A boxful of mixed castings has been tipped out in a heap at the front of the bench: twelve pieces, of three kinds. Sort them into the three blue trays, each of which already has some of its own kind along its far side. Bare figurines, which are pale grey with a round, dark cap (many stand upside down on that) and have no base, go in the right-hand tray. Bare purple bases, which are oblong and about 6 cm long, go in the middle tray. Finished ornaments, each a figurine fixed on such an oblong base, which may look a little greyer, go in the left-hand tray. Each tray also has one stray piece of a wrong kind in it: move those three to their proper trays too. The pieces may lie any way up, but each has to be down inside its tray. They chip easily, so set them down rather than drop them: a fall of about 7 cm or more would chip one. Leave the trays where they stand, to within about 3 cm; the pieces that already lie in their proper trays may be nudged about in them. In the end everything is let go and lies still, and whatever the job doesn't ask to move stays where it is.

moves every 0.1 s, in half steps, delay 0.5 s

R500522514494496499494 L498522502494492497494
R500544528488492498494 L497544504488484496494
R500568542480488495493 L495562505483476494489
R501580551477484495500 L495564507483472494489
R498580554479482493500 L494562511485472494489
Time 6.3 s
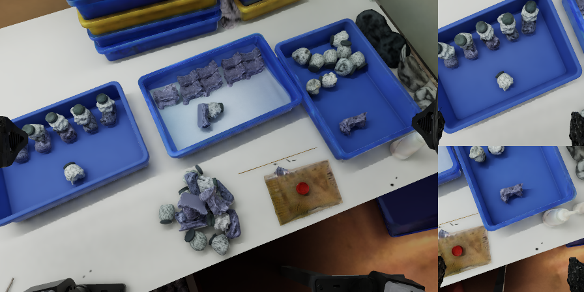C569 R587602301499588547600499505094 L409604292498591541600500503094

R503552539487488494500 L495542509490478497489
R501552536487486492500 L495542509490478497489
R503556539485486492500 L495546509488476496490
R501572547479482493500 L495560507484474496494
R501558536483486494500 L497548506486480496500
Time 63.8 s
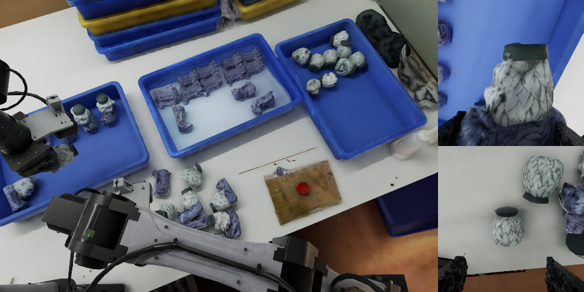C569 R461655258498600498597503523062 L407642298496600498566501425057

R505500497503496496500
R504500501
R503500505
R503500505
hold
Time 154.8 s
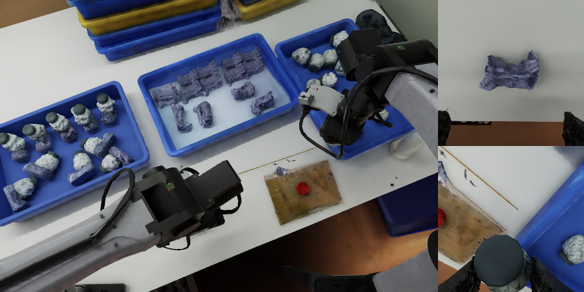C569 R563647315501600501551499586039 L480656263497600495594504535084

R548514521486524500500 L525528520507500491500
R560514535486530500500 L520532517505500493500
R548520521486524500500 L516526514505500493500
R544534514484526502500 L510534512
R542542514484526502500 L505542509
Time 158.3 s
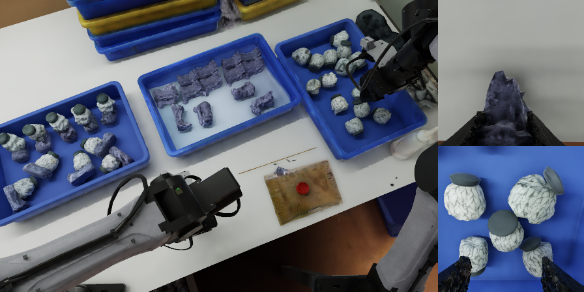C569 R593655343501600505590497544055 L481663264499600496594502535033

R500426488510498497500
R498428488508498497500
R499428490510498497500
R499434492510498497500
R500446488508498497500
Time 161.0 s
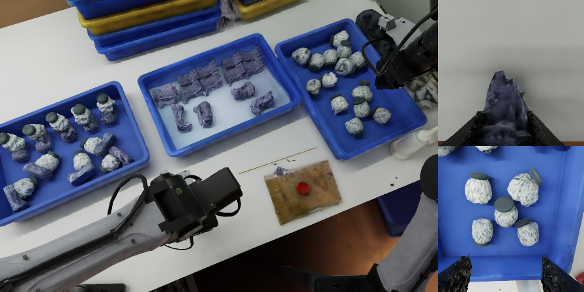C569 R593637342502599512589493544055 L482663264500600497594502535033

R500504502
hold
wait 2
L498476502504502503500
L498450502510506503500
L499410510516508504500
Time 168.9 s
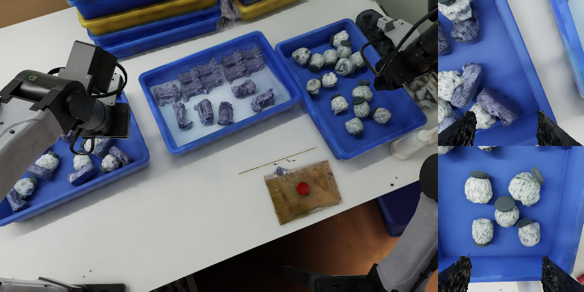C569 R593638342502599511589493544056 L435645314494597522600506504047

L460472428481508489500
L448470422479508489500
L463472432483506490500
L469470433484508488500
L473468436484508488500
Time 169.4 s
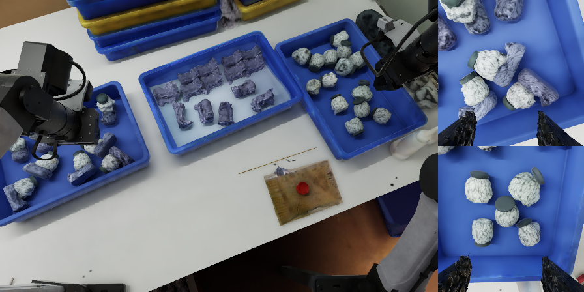C569 R593638342502599511589493544056 L423644308493599515600507503047

L471466435486506488500
L470464441488504488500
L489462452491506489500
L496460459493506489500
L501460464496506487500
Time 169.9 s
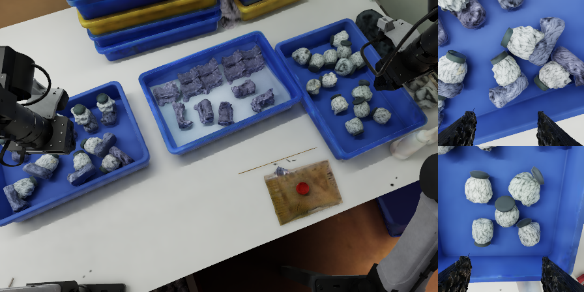C569 R593638342502599511589493544056 L412643302493600506600507502047

L501462464496504487500
L505464464496502487500
L509466467496502487500
L508466469495502489500
L506466469495502489500
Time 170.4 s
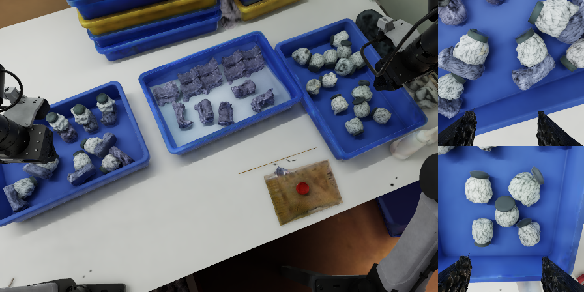C569 R593638342502599511589493544056 L402642296493600500600507501047

L510468471495502489500
L514470472495500489500
L520472475497500490500
L519472476497500490500
L519474476497500490500
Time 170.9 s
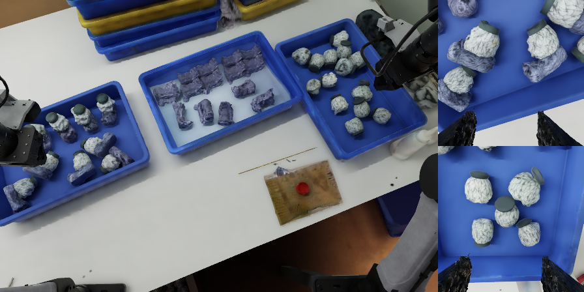C569 R593638342502599511589493544056 L399641294493600498600507500047

L519474476497500490500
L519476478497500490500
L517480480499500492500
L512486484499500494500
L508492489
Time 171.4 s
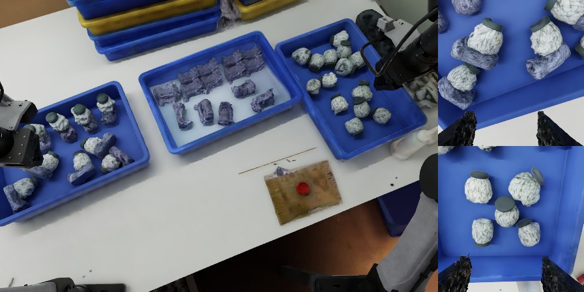C569 R593638342502599511589493544056 L398641294494600497600506499047

L503498496
hold
L497502504
L497504504
L497504504
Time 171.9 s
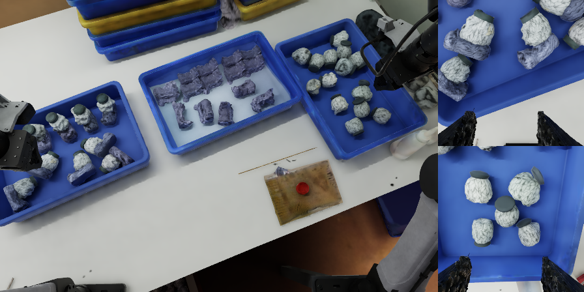C569 R593638342502599511589493544056 L400637291498600496600502499047

L497504504
L497504504
L499504504
L499504504
L500504502
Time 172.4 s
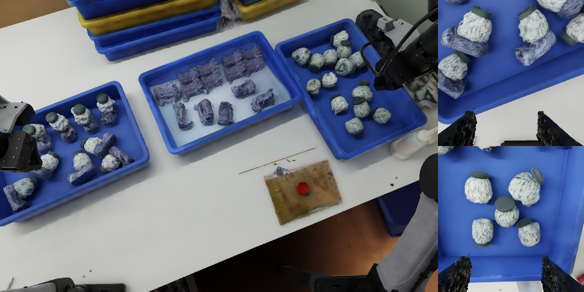C569 R593638342502599511589493544056 L401637291499600496600501499047

L500504502
L500504502
L500502502
L500502502
L498502502
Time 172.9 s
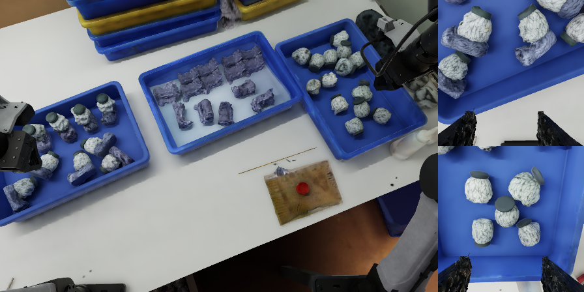C569 R593638342502599511589493544056 L401637291499600496600501499047

L500502502
L500502502
L498502502
L500502502
hold
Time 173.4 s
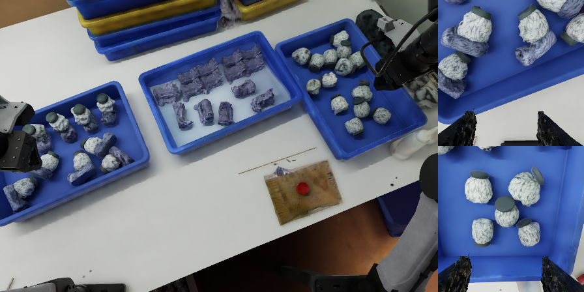C569 R593638342502599511589493544056 L401637291499600496600501499047

done
